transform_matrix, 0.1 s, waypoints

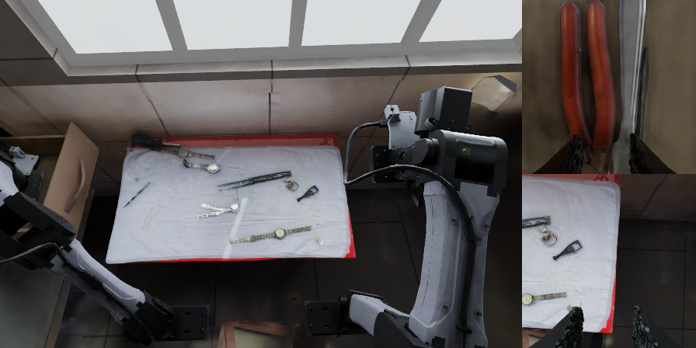R 280 -272 297, 44 2 -90, 1 -100 -1, 33. L 354 673 59, 8 41 -91, 2 -91 -41, 31. Camera 7 -25 821, 45 0 -89, -3 -100 -2
right matrix: 0.896 0.014 0.443 0.280 0.006 -1.000 0.019 -0.272 0.443 -0.014 -0.896 0.297; gripper: 0.033
left matrix: 0.997 0.023 0.077 0.354 -0.011 -0.911 0.412 0.673 0.079 -0.412 -0.908 0.059; gripper: 0.031

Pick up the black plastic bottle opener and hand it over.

left matrix: 0.997 0.025 0.074 0.353 -0.007 -0.913 0.408 0.667 0.078 -0.408 -0.910 0.110; gripper: 0.032
